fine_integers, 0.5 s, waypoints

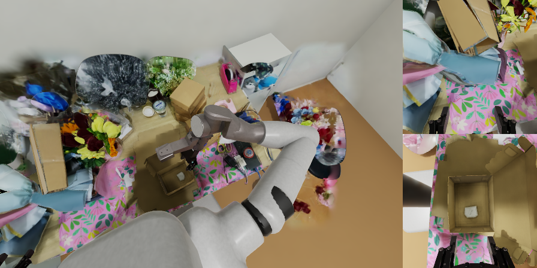R 264 -148 177, -2 39 -92, 99 -11 -7, 47. L 261 426 255, 74 -35 -58, -40 -91 3, 70. Camera 73 -107 861, 36 -22 -91, -53 -85 0
26447,-14779,17695,-20999,-18625,-3520,4701,26146,42567,25535,25605,-5216,13184,7020

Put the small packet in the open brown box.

30207,-27509,20794,-25327,-13771,-5791,6064,26146,42567,25535,25605,-5216,13184,7020
